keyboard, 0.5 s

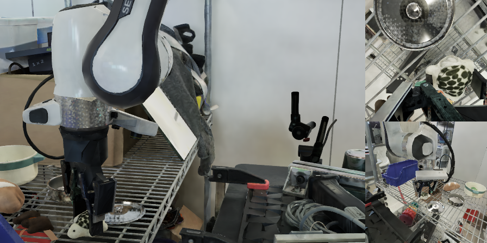R -156 344 698, -2 100 0, 62 1 -79, 53. Camera 368, 0 24 97, 100 0 0

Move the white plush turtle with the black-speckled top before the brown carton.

> d19 r49 w71 e8 x40
